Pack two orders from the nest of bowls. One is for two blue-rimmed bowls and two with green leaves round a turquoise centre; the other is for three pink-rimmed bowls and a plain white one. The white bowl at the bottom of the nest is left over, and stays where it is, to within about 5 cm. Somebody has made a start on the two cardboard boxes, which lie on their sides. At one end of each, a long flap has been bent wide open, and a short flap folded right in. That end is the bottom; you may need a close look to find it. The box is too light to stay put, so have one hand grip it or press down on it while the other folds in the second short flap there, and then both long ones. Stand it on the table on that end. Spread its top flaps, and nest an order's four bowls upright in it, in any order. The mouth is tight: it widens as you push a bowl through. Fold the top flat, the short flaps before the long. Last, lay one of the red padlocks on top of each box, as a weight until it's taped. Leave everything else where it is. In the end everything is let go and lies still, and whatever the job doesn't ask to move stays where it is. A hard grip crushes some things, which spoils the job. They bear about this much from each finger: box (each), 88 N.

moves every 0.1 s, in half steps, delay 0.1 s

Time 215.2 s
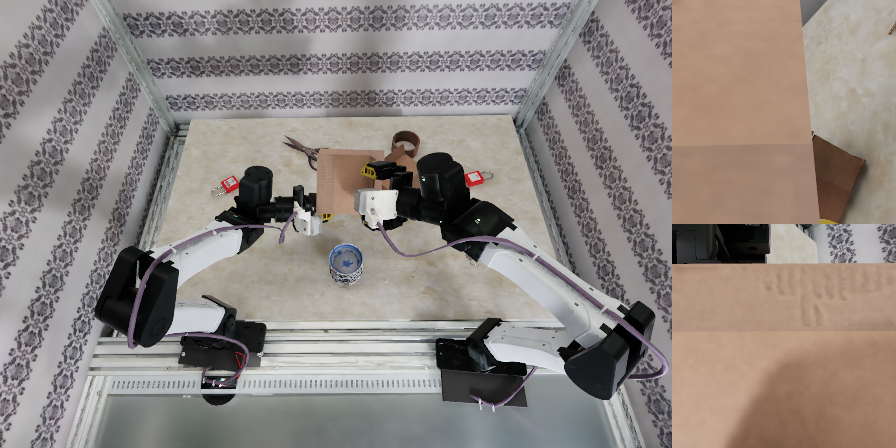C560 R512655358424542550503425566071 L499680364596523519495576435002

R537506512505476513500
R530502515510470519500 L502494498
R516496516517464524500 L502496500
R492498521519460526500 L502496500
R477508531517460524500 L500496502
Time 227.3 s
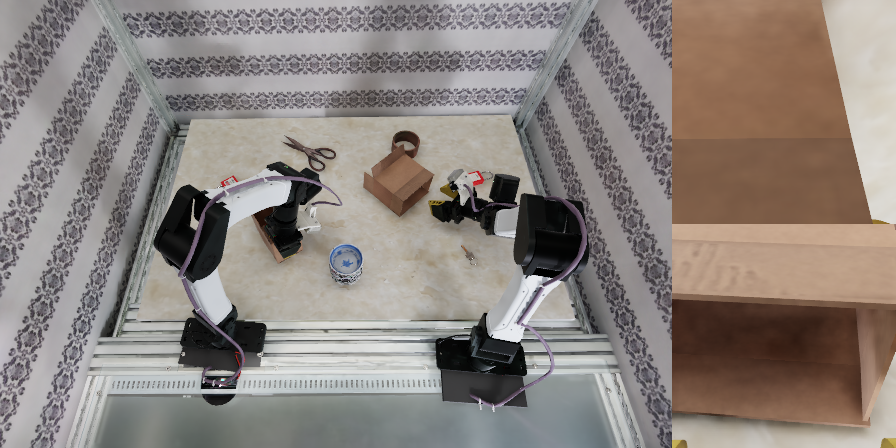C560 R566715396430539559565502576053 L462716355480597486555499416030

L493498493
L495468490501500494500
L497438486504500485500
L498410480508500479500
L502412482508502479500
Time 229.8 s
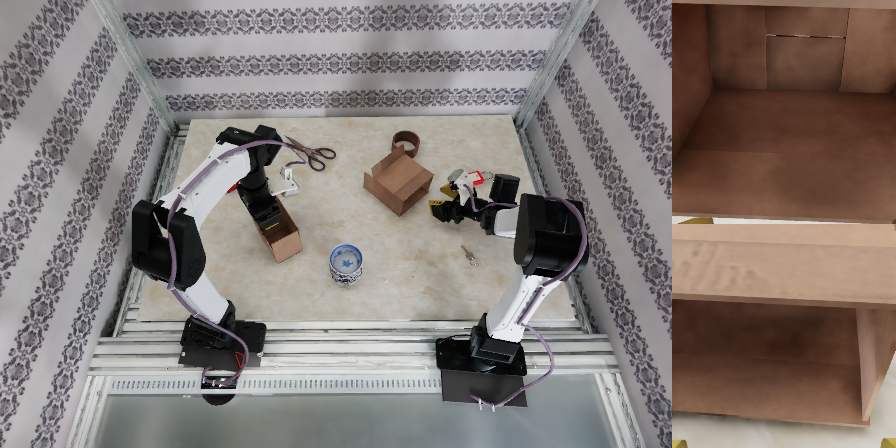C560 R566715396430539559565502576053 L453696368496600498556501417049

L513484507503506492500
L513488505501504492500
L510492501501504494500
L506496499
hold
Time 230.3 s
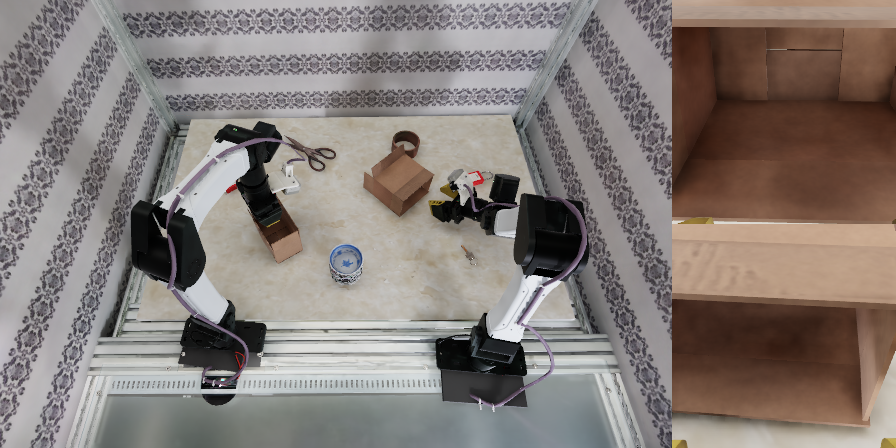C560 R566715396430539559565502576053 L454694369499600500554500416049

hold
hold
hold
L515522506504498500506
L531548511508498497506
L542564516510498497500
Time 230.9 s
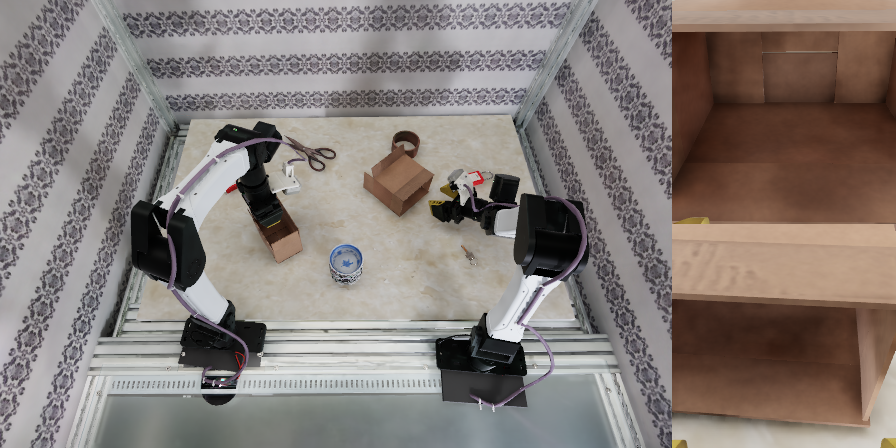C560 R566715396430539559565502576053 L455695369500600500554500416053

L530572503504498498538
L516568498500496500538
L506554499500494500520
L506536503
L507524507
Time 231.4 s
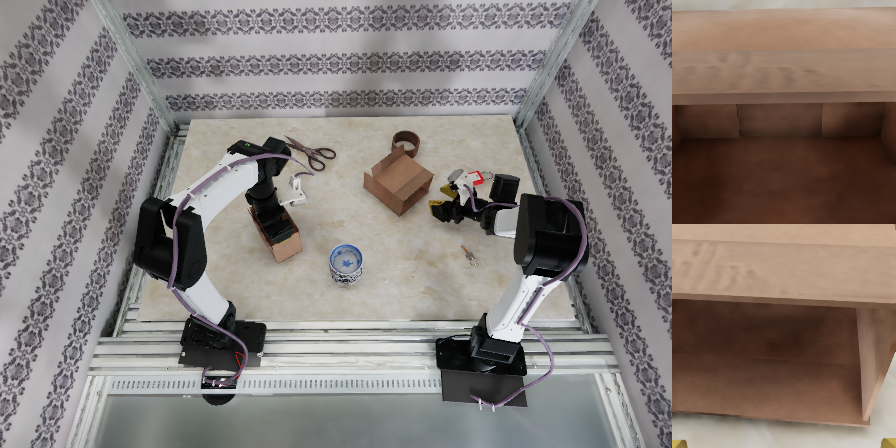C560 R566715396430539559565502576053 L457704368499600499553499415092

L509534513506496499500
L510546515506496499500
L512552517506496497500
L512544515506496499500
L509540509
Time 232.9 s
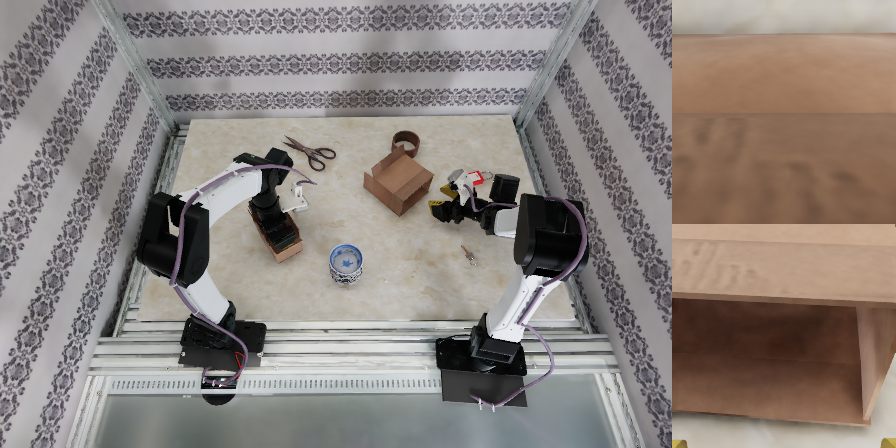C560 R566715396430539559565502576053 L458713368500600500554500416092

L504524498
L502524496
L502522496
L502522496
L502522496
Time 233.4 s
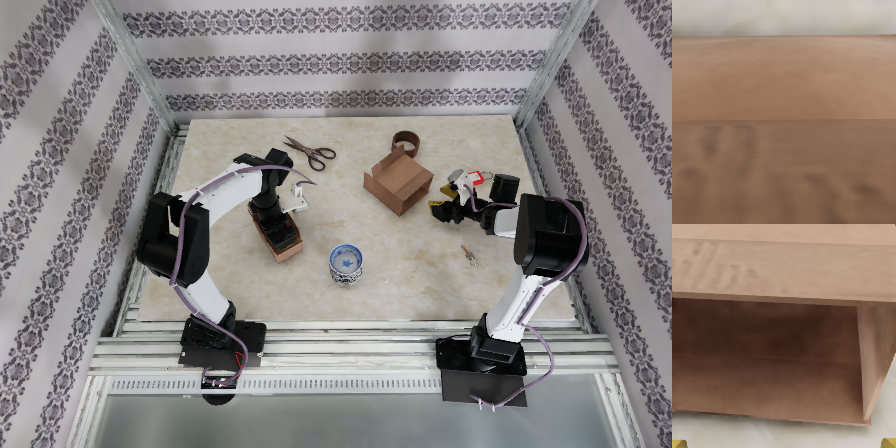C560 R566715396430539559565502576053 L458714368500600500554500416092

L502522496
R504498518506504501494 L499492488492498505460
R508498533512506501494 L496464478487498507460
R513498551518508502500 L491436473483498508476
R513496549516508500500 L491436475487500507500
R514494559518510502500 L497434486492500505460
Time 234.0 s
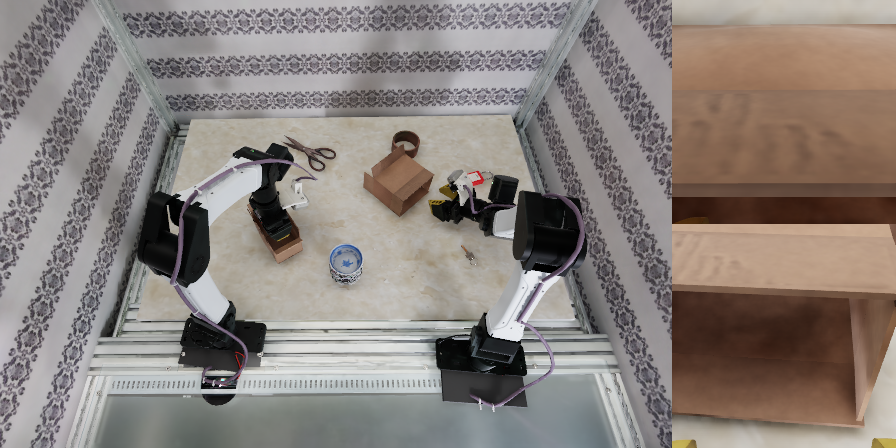C560 R566717398430537560566502575048 L458709368499600498554499416051

R515488569518514502500 L500430496498500502462
R516494579519516504500 L507414513508500499480
R515492563514514502500 L505436510506500499500
R499492566514512502500 L500466496500454502500
R481490570514512502500 L494488485496410502500
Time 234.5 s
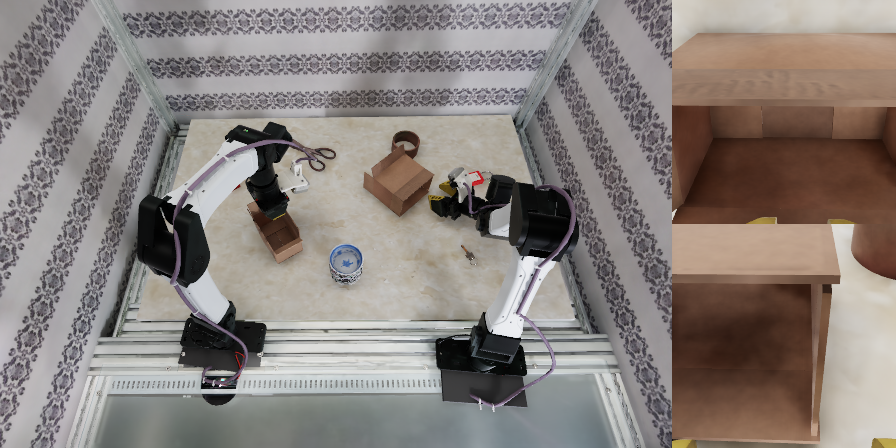C560 R567720404431533564569502573048 L459696371501600501556501417012

R468494578515510504500 L497492486496372502500
R456496577513508505500 L497492490498352502500
R456494573511508505500 L497492492498342502500
R459492569511508505500 L499492494498338502500
R476488555511510505487 L499492494500336502500
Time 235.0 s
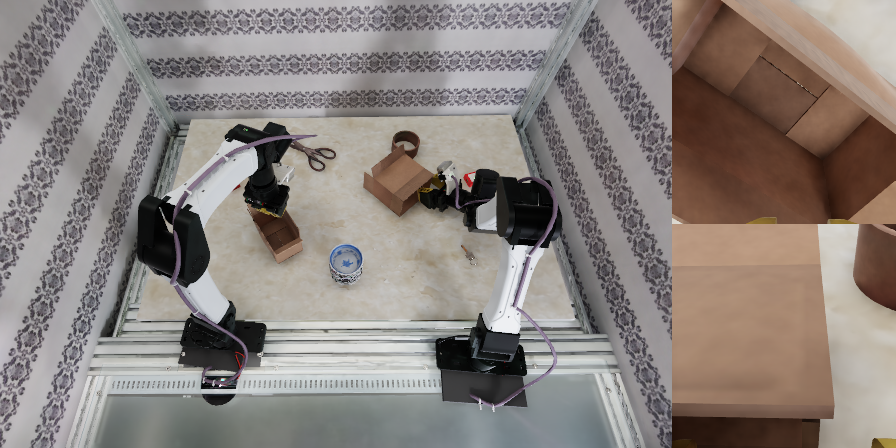C560 R560723413429529564568504573048 L459696370500600500597500477012

R490488541510510503487 L498492496500336502500
R501486532510510501460 L502516504504380500500
R503484532510510499464 L505540512508424497500
R503486530510508499484 L502554504504460500513
R503488528510508499500 L500552498502478502513
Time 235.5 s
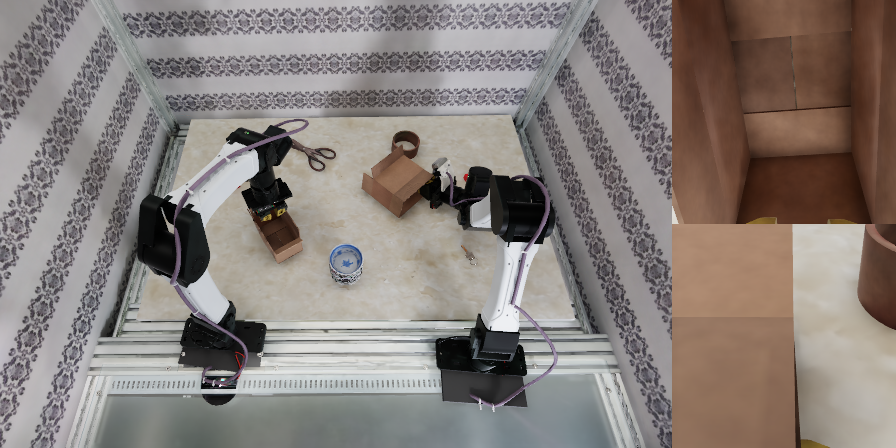C560 R557723416429528565569505572002 L459699369499600498587502549015

R501488524508506499500 L500528504504488500540
R500488516508504499500 L503516506504494500540
R499492508 L503506508506496499540
R498496504 L501504506504496502524
L500504502504496502513
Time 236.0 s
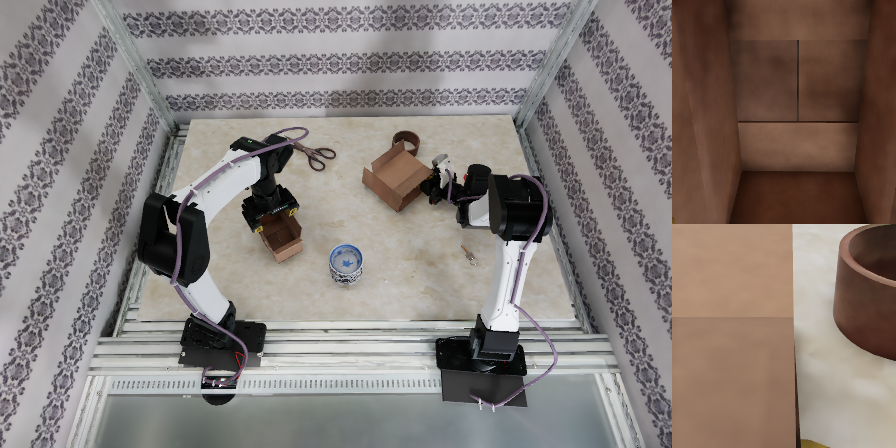C560 R558722419432525568571502570002 L459704369500600498584501553077

L498504502
L498504500
hold
hold
R500482496494500501498
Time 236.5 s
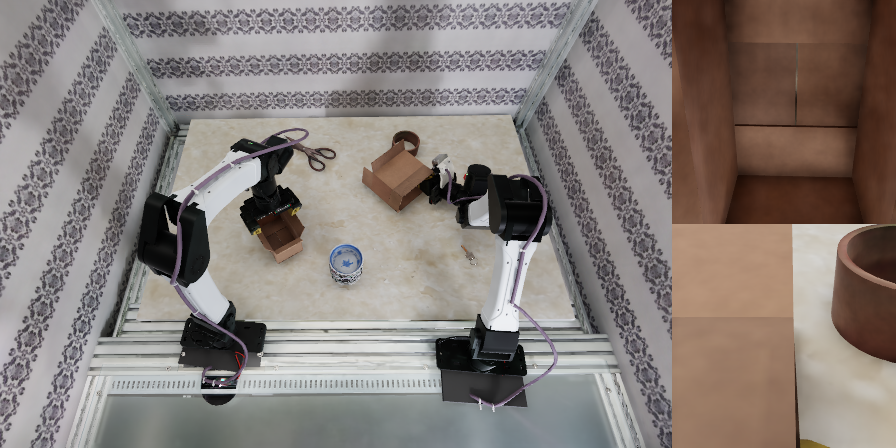C560 R558722419432525569571502570002 L459705369500600498583501555085

R499464492490498501498 L500496500
R492438485494496499498 L498496500
R486404479504492496498 L498496500
R480380478513488493498 L496496502
R470390461521482488498 L493494495498500502500
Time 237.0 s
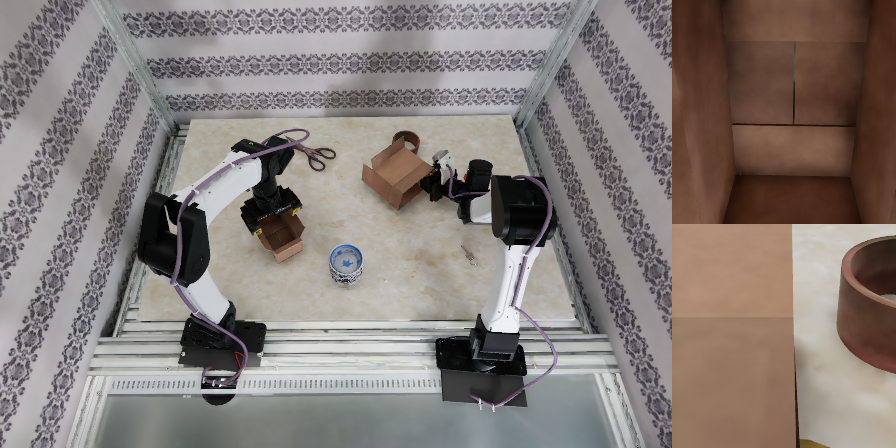C560 R557715419431527568571503571002 L459705369500600499583501555085

R462412446523476486498 L491492487494500505500
R464440442519474486498 L490492483492500505500
R456444430520470482498 L491450487494500505500
R454436425524468479498 L491406491
R449426417526466479498 L501410508508506501500
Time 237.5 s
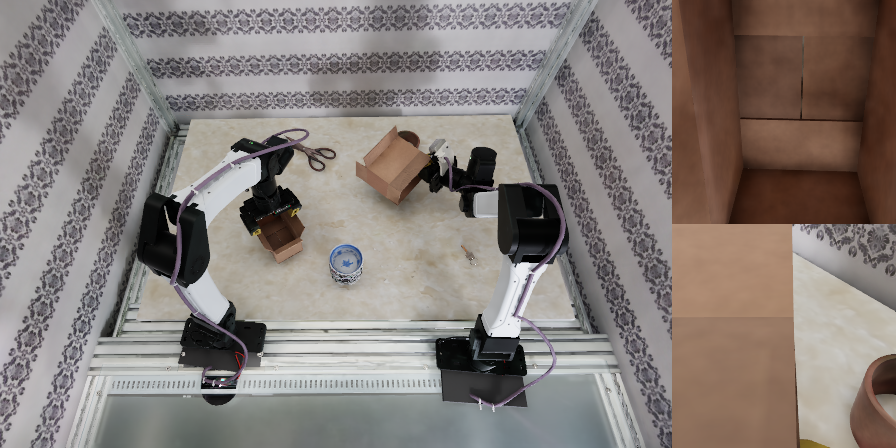C560 R551700414427522564563486576002 L459702368499600498583502555085

R447420417528464479498 L503438514518512500500
R460444428520470482498 L500480502513514505500
R462454428518472482498 L504490502517522504495
R462456426518472480498 L507492507523528506495
R466462431514474484498 L507492511525526503500
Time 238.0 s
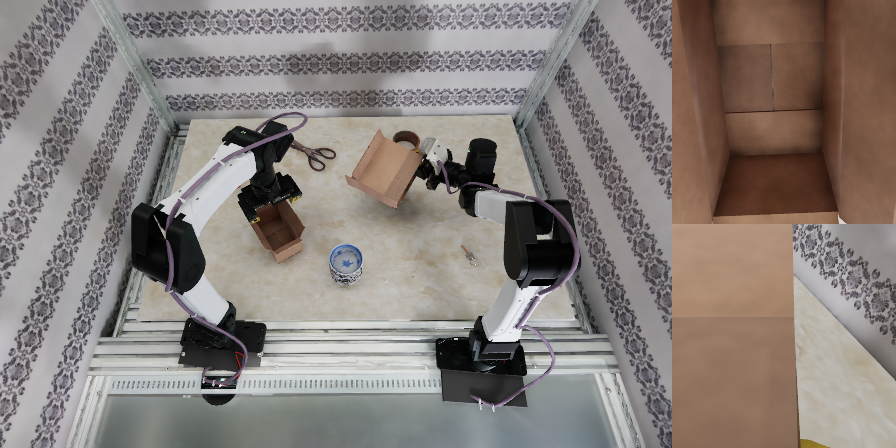C560 R543686405420521556548466581002 L460693370500600508586496550082

R464450427518472484498 L512484517528530503500
R464446425520470482498 L514484519532532503500
R469450433518474484498 L514488517526528503500
R464436431522472484498 L514486519528530501493
R463428432526470483498 L516484522532532501493
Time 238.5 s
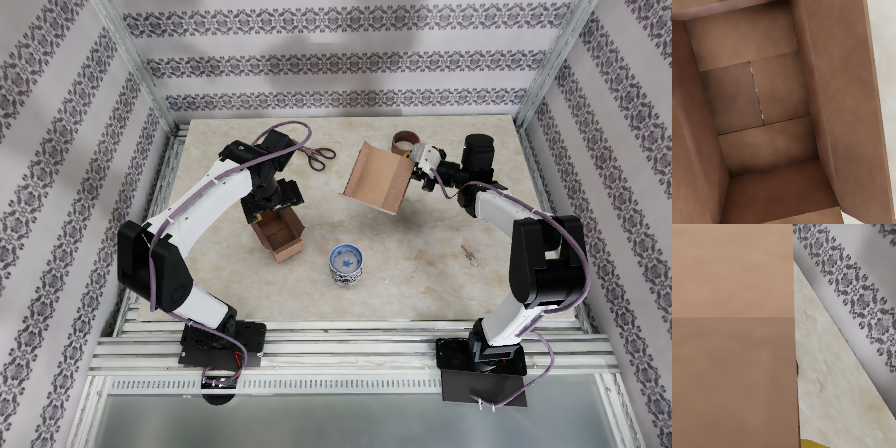C560 R536678397415523548533452581002 L462691369502597522593491535079

R469436437523474486498 L514488519528528503500
R467430435525472485498 L518484520530530503500
R466430431526472483498 L520480522532532503500
R471436437523474486498 L518484522530530501500
R471430439529474487498 L520480522534532500500
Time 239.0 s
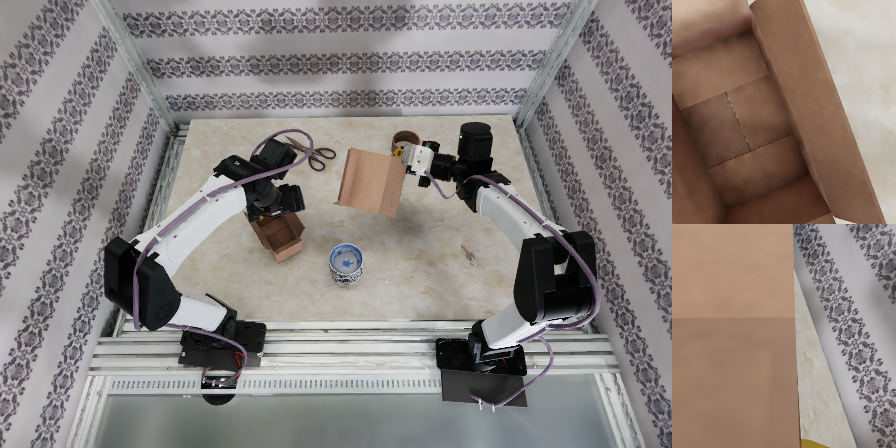C560 R529667390412524541517437576002 L464690369506593535598487517074

R476428444533476488498 L525476524538536500500
R483446454523480491498 L529474523542540501500
R492462459515486494498 L531470525546544501500
R500476464506490497498 L533466527548544499500
R502482466502492500498 L533464527548544499500
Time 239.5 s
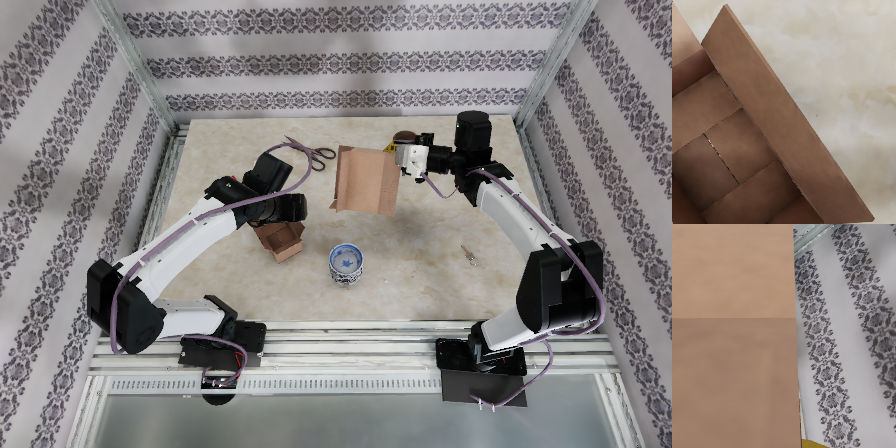C560 R525659387410524537507426567002 L467688368515585550599486494074

R502480466502492500498 L537462526548544499500
R501478468504492500498 L539460526550546499500
R501482472502492500498 L543460524550548497500
R500490482 L545456521550550497500
R499500492 L548452519550550495500
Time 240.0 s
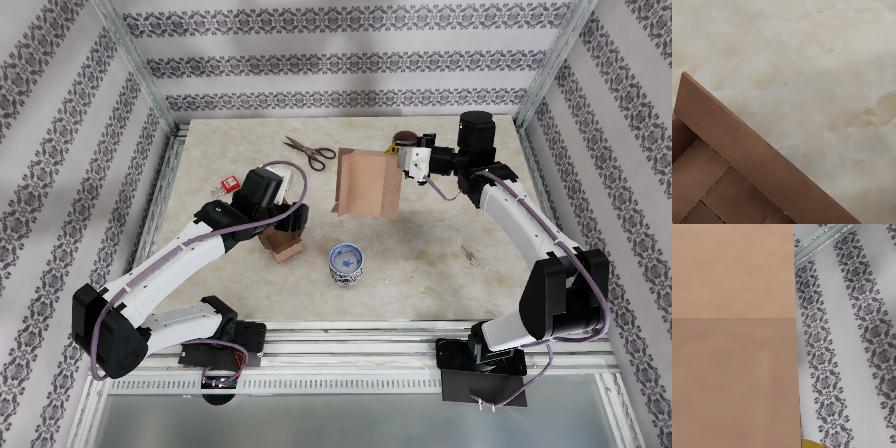C560 R525656383409524535505424565002 L469687369527573563594493468074

L548450519550552495500
L548450515550552493500
L546448515551552492500
L546446513553550492500
L545444511555552492500
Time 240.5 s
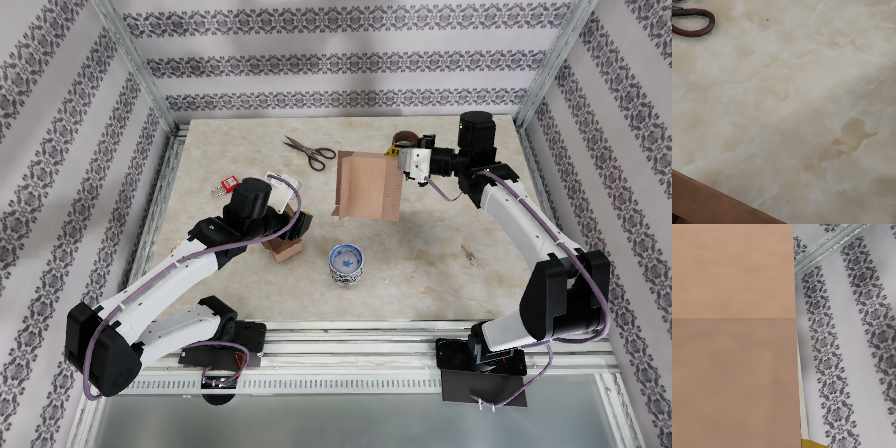C560 R525656382409524533504425566002 L474685368545559567582502443074

L545442509556552494500
L543438509556552494500
L543436507558552494500
L541438504557554492500
L540440500559554492500
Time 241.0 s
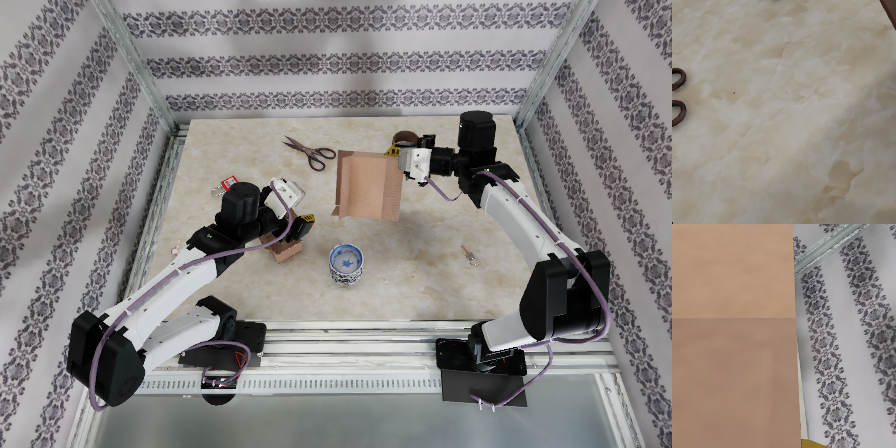C560 R525656382409524533504425566002 L478683369562544564565516426074

L540438498560554494500
L540440496560554494500
L538446496558554496500
L534454494556552496500
L531458493556552496500
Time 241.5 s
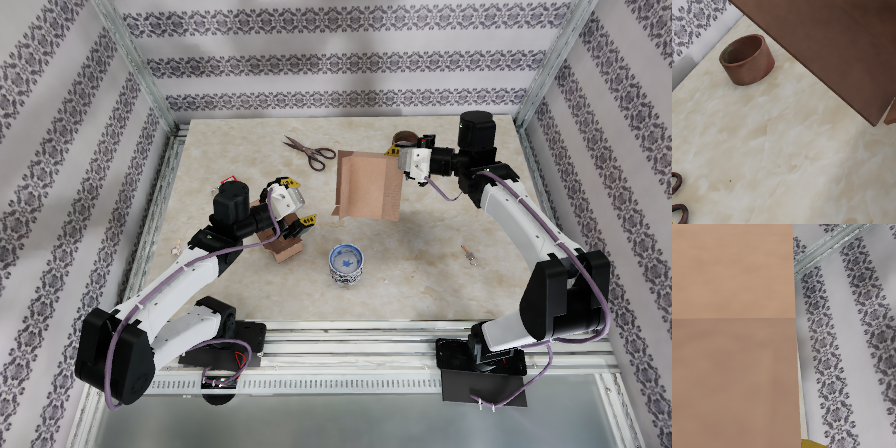C560 R525656382409524533504425566002 L483678369579528555545535418074

L531458491556552496500
L529460489556552496500
L527462487556552498500
L525462487556550498500
L523462489556550496500
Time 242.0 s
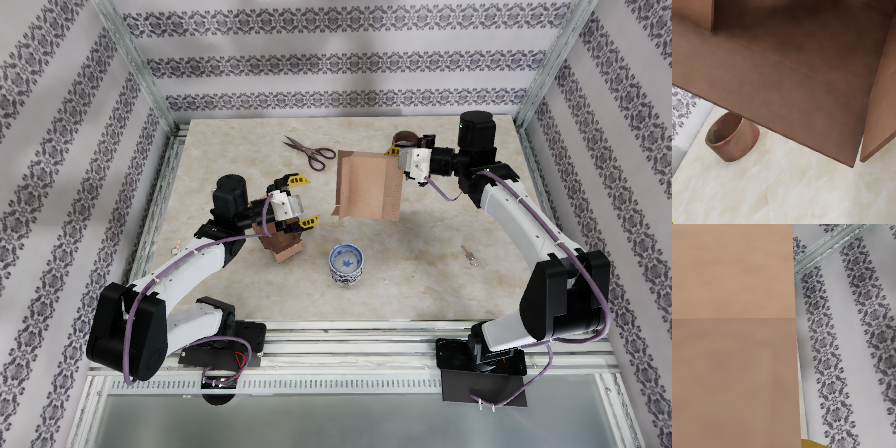C560 R525656382409524533504425566002 L487677368591518538524553418074

L522460496556548496500
L517456504550540497500
L513458509546530497500
L509464507536522496500
L505472506528516497500
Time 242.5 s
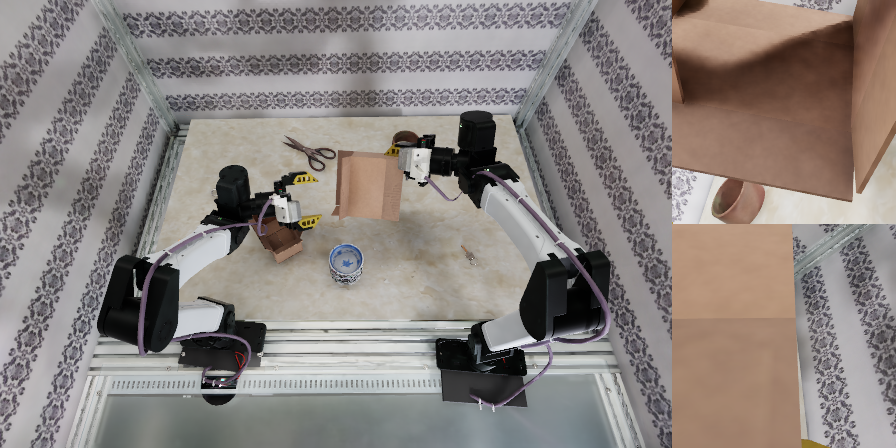C560 R525656382409524533504425566002 L490675368597512522508568427074

L503476506520512498500
L501474508518508496500
L501476508516508496500
L501480508514506497500
L501482506512506497500
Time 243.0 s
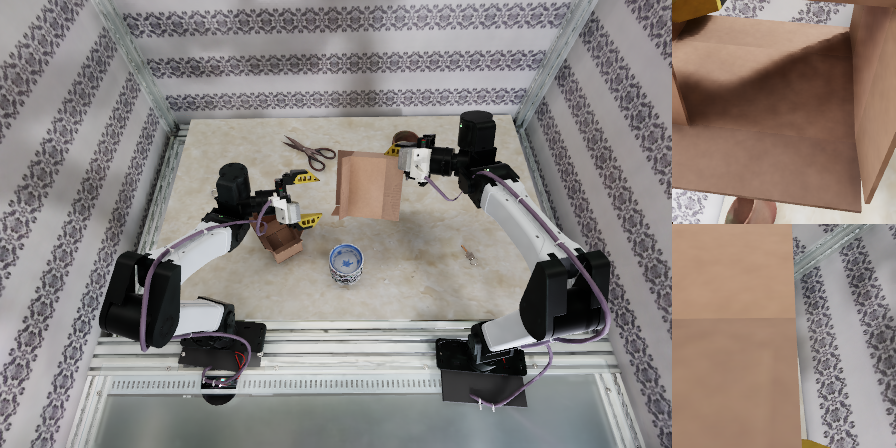C560 R525656383409524533504425566002 L490674368598510519506572431074

L500488504508504499500
L500494502
hold
L500504500
L500506500
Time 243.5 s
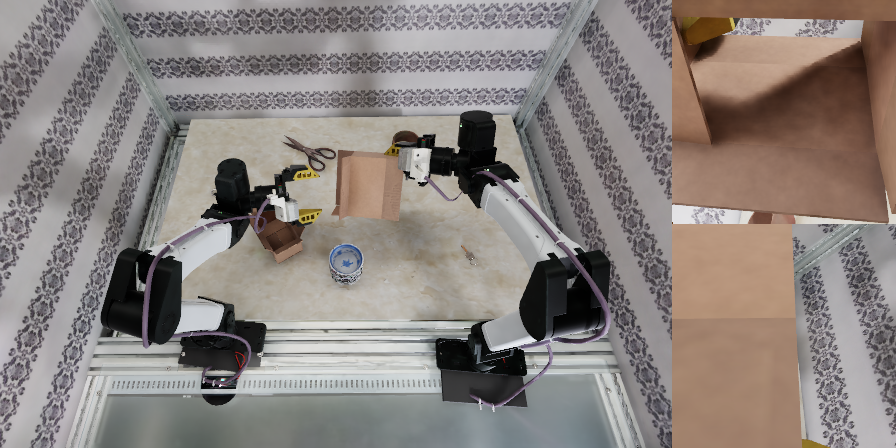C560 R525656383409524533504425566002 L490671369598508517505576435074

L500506500
L500504500
L500504500
L500504500
L500504500
L500504500
L500504500
L500504500
L500504500
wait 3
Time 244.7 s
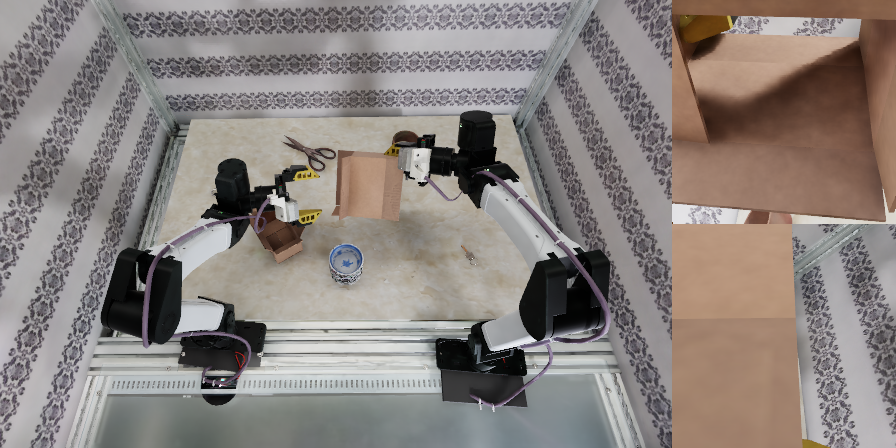C560 R525656383409524533504425566002 L490671368598509517504575434074

L504526481497502510500
L508550463496504521500
L508552459496504523500
L535528466501508512500
L558508480504510504500
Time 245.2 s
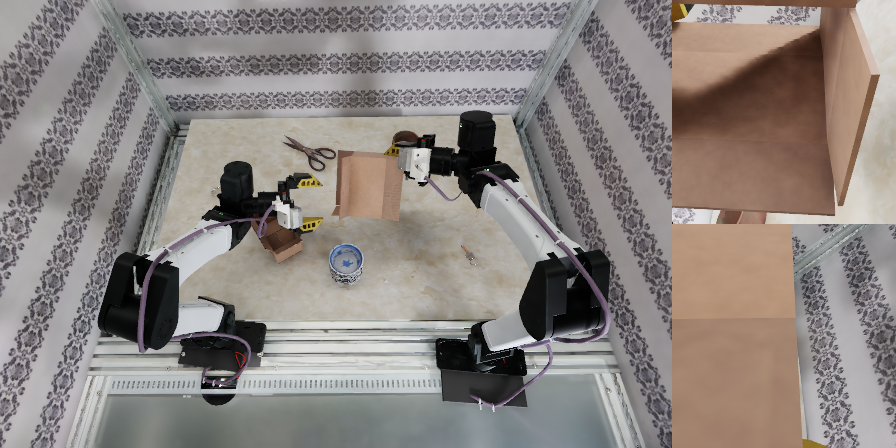C560 R525656383409524533504425566002 L492676365598516515498574433074

L565498489504508498500
L545470523500504496500
L520434554498500496500
L525412566505498493500
L534424555506496495500
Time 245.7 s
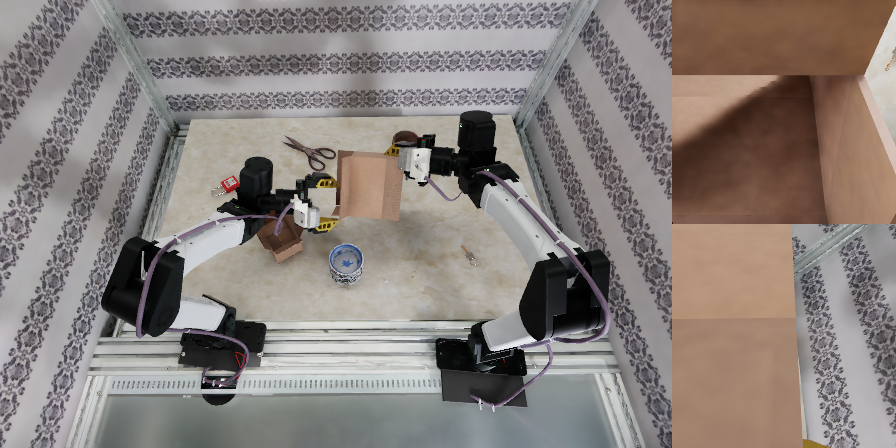C560 R525656383409524533504425566002 L501673367598518510493575434074

L541464522
L545486503496500498500
L531506493490500501500
L517514494486500503500
L491512487485492512500
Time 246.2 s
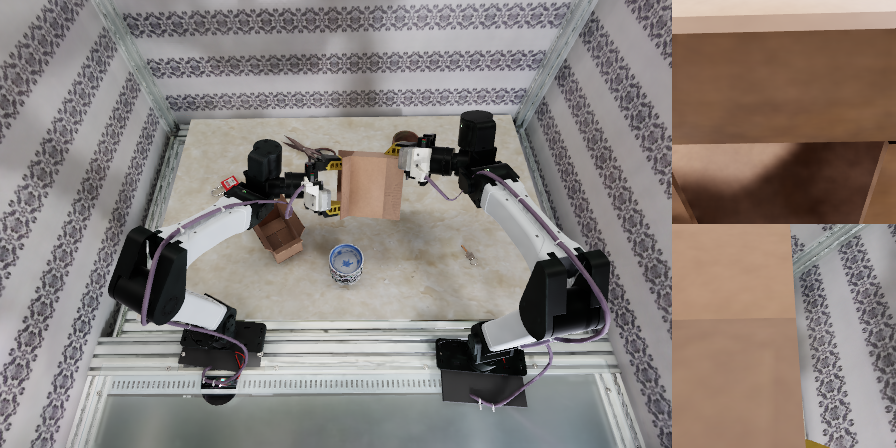C560 R525656383409524534504425566002 L507668371598517512494576435074

L471512477480484520500
L448496465485474528500
L429474457495470531500
L430454447504466534500
L438446442506464536500
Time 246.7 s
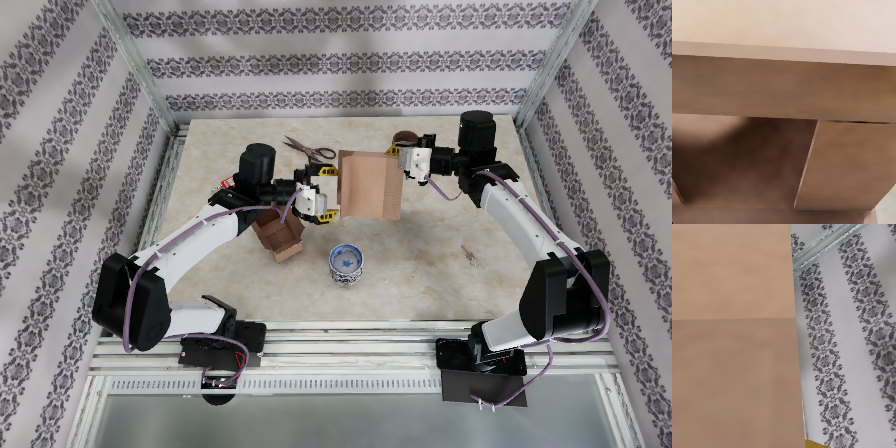C560 R525656383409524534505425566002 L499667366593531522494569428074

L455430438511464531500
L467418439515466527500
L504438465514474515500
L529464493509480507500
L543490511502484500500
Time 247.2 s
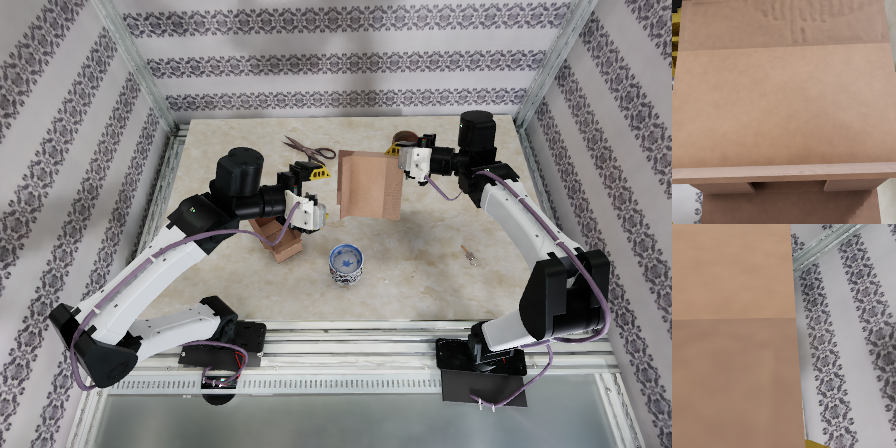C560 R525656383409524534505425566002 L496651353584539538493577436074

L544488519502486496500
L534474518505488491500
L528464519508494485500
L524462518508496483500
L526470517506500485500
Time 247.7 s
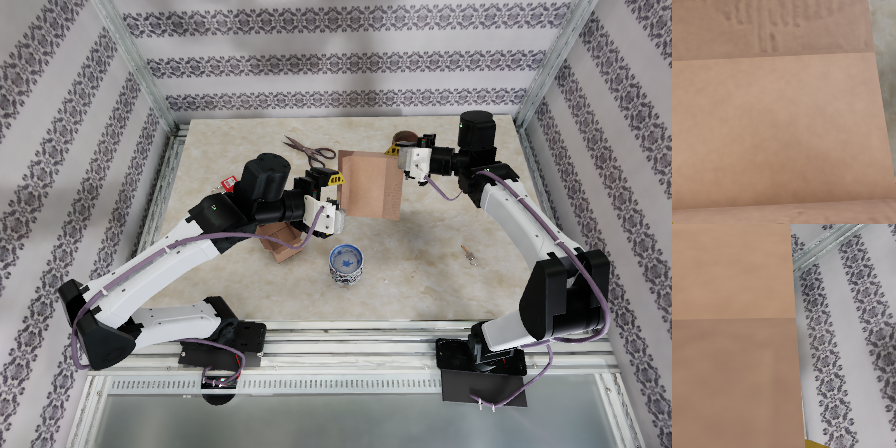C560 R525656383409524534504425566002 L502656354579546540490574434074

L526476515504500485500
L526478513504502485500
L525478511504502485500
L525482509503502488500
L525486507501504488500
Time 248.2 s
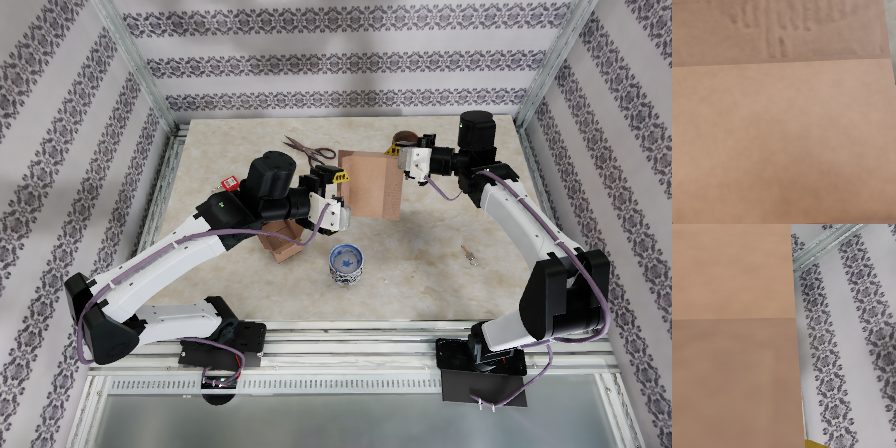C560 R525656383409524534504425566002 L505657356579546540491575434074

L523486506501504488500
L518482502501504488500
L516478500503504488500
L516478498503504488500
L516478498503504488500
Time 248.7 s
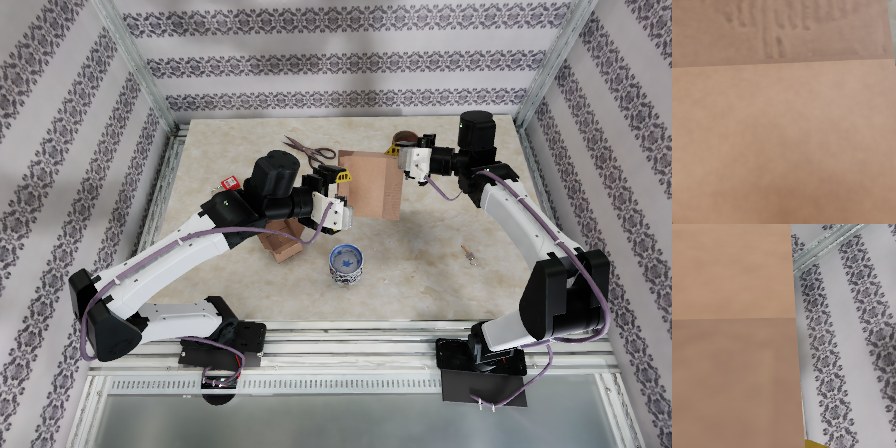C560 R525656383409524534504425566002 L506658356579546540490574434074

L516478500503504488500
L514480500503502488500
L512486499501502492500
L506492499
L504498498
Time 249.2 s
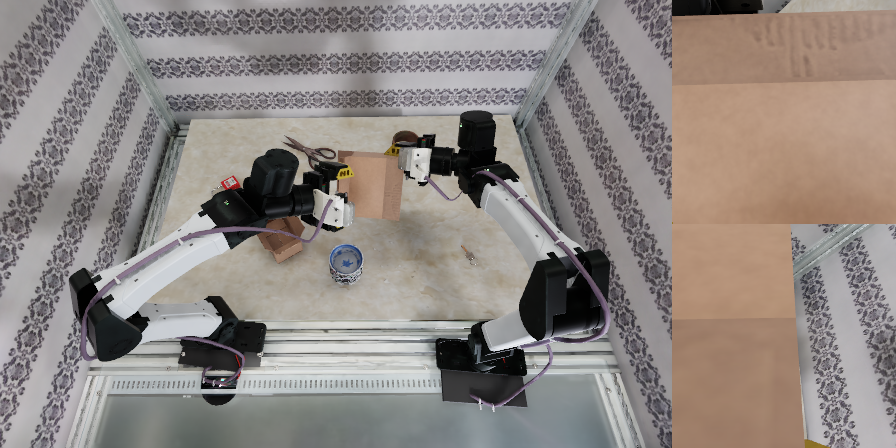C560 R525656383409524533504425566002 L507655357582542540493575435074

hold
hold
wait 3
L493508507500506496500
L485514512499512494500
L470516517501518490500
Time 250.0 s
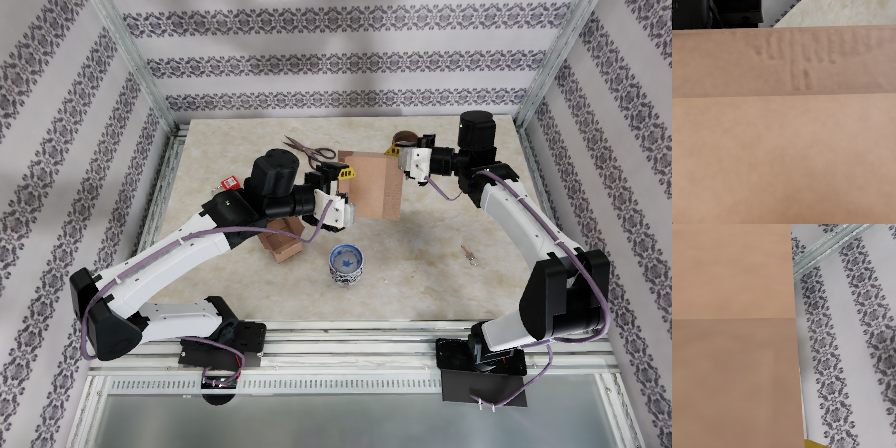C560 R525656383409524533504425566002 L508655356583541538493575434074

L456510521504520485500
L464504524510526481500
L478496520515530474500
L499498524517532474500
L515512529516532476500
